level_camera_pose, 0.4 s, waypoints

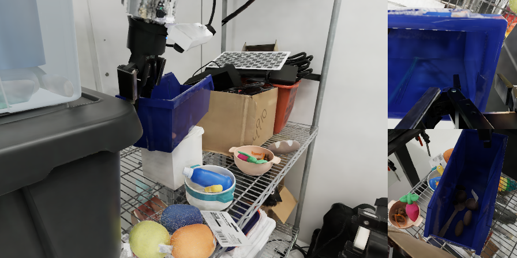R -117 126 470, -24 96 15, -29 8 -95, 50. Camera 380, 0 36 93, 100 1 0
R471531368476596515471508405050

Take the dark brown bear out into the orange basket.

R480517373476596516470508405050
